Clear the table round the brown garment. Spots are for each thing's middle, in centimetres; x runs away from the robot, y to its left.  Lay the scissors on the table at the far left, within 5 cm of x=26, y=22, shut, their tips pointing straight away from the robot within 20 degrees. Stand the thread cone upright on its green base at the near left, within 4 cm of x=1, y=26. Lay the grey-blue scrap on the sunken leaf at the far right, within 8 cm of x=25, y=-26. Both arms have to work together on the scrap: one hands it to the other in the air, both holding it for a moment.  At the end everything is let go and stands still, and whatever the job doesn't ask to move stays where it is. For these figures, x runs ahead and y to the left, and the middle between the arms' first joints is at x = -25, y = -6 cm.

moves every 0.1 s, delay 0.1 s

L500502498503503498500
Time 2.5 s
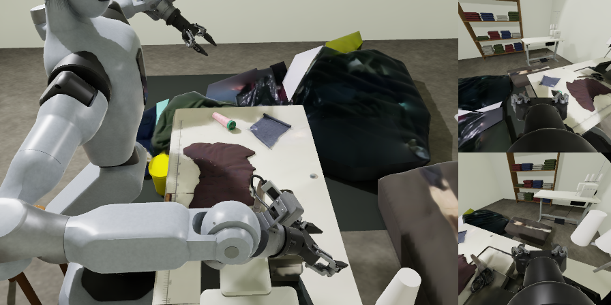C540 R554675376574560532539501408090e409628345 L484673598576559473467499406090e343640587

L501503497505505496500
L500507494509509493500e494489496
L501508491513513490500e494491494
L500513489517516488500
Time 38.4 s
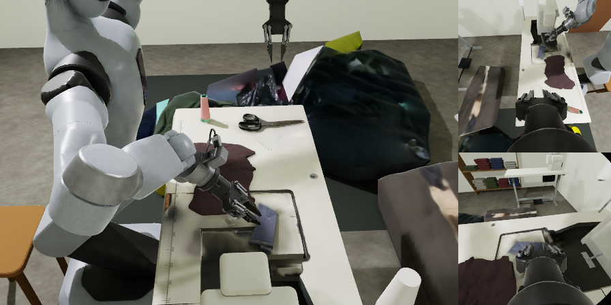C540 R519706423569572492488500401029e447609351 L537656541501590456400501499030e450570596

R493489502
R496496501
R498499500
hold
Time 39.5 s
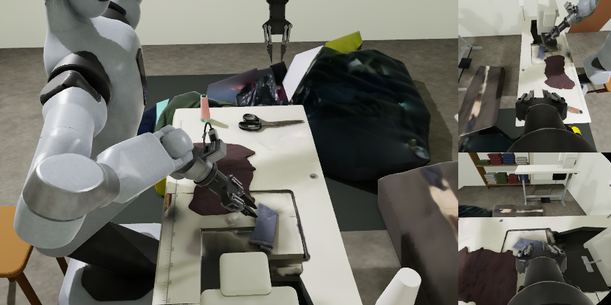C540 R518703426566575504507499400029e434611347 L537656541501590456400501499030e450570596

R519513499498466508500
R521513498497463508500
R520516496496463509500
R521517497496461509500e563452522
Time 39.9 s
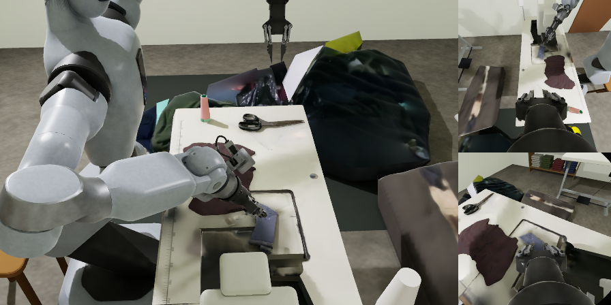C540 R522709431546582534558501418029e430612347 L537656541501590456400501499030e450570596

R518521496495461509505e576452534
R515524493494461509505
R512522494496469508500
R511519495497476506500
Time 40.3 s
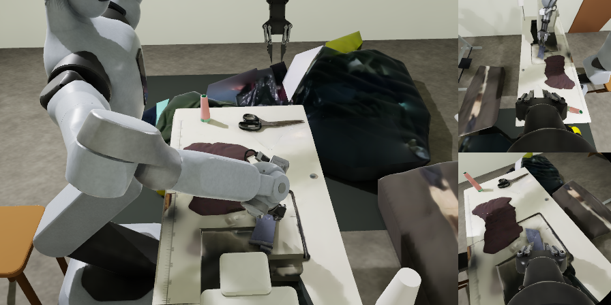C540 R527716432511588547592508462034e456596359 L537656541501590456400501499030e450570596

R508512497498485503500
R507507498498492502500
R502504499499496501500
R502502500
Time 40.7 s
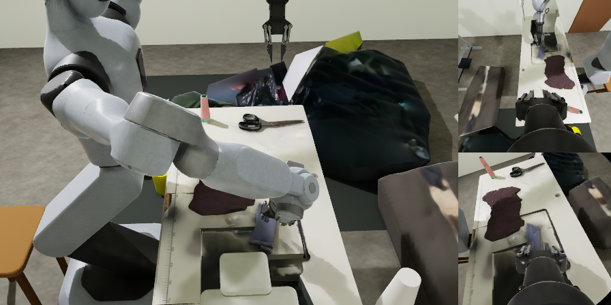C540 R529720431498589546597512480034e469596367 L537656541501590456400501499030e450570596

R500501501
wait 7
R499503501
R499505502
R499506503
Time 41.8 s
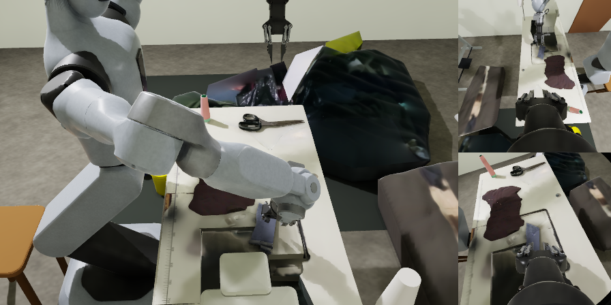C540 R529721431498589545597512481034e470596368 L537656541501590456400501499030e450570596

R499506504
R499506504
R499506503
R499506503
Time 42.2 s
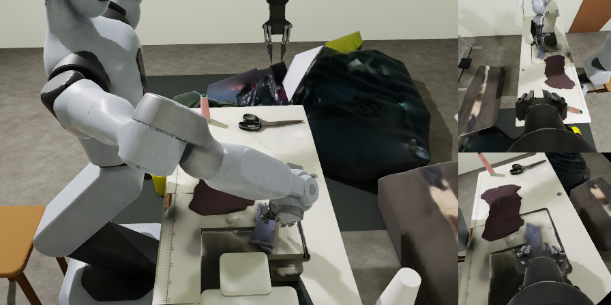C540 R529723432497589545598512481034e471597369 L537656541501590456400501499030e450570596

R499506503
R500505503
R500505503
R500506504
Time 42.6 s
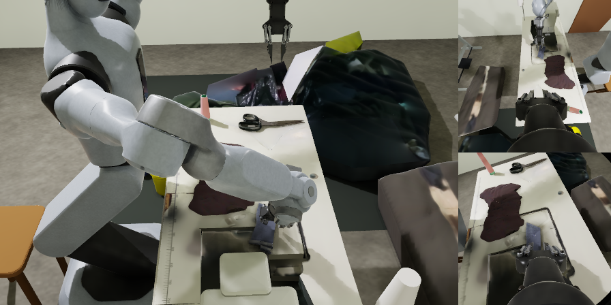C540 R529726433497589545598512482034e472598369 L537656541501590456400501499030e450570596

R500506503
R500506503
R500506503
R500506503
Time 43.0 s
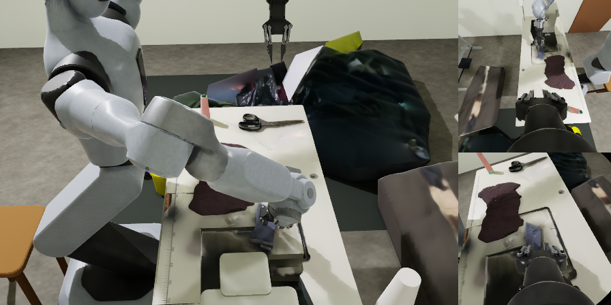C540 R529728435497589545598512482034e473599370 L537656541501590456400501499030e450570596

R500504502500500500465
R500500500500500500465
R500500500500500500476
R497501499500500501489
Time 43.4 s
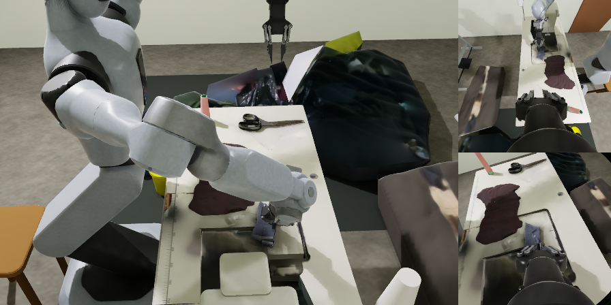C540 R530728436498589546598511482011e474600371 L537656541501590456400501499030e450570596

R497501499500500501490
R497502499500500501490
R497502499500500501490
R497502499
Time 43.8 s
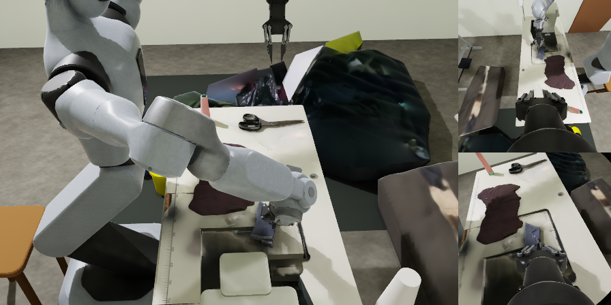C540 R530728436498589546598512482010e474600371 L537656541501590456400501499030e450570596

R497502499
R502494500499498501491
R507487501499495501491
R520488502499494499491
R529491504500494498491
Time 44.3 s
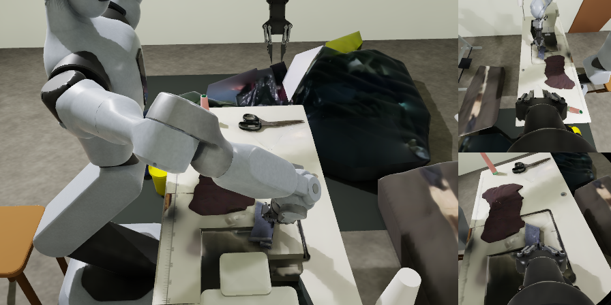C540 R530726436494589545598514486009e476599373 L537656541501590456400501499030e450570596

R526498504500495499491
R522503503500496499491
R517505502500497499491
R515505502500498499491
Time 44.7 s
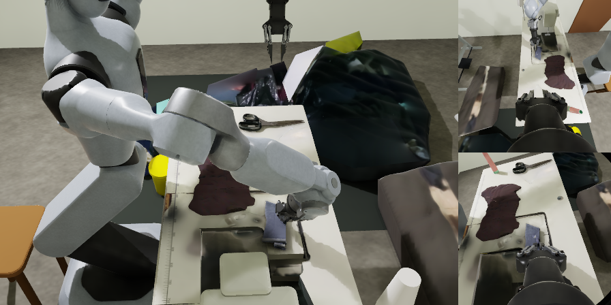C540 R538726438491589545599514493009e482601379 L537656541501590456400501499030e450570596

R510502501
R506500501
R504498501
R503498501
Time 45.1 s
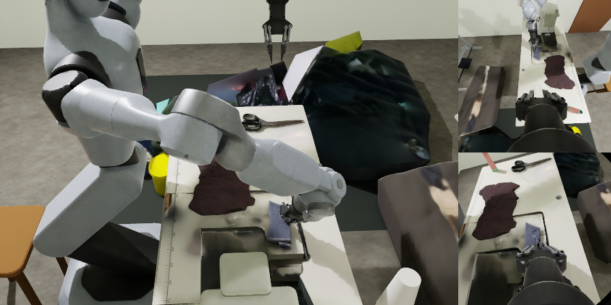C540 R540728438490589544599514495009e484603381 L537656541501590456400501499030e450570596

R503498501
R503498501
R503498501
R502498501
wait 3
R501499500500500500516
R500499500500500500516
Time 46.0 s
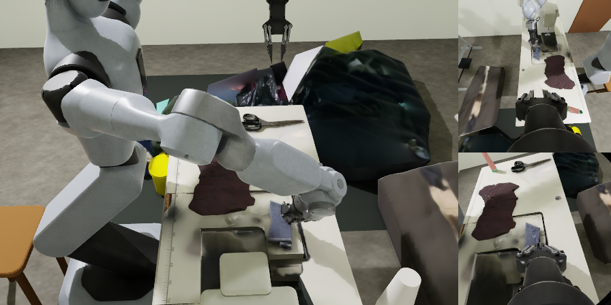C540 R541727438491589544599513495010e484603381 L537656541501590456400501499030e450570596

R500500500500499500513
hold
hold
hold
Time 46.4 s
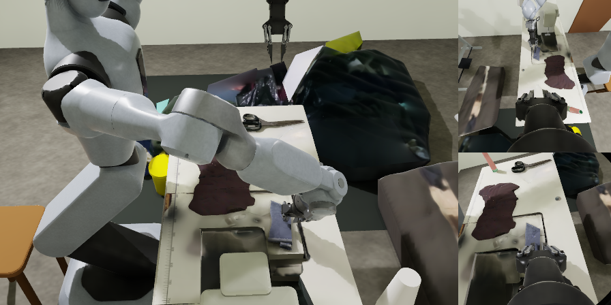C540 R541727438491589545599513495024e484602381 L537656541501590456400501499030e450570596

hold
R500490496
R501480493
R505465488
R504458486
